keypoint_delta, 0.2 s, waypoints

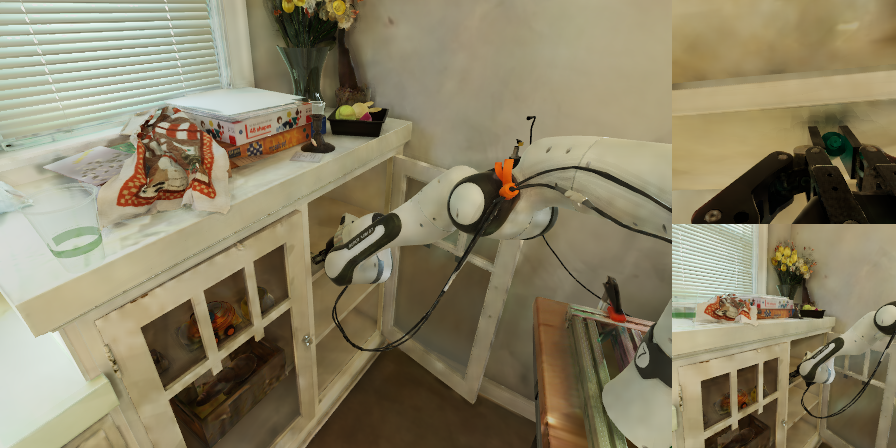R -60 703 964, -52 69 51, -70 0 -71, 18. Camera 720, 0 51 86, 100 0 0

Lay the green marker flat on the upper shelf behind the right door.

R501499501489502487515502513
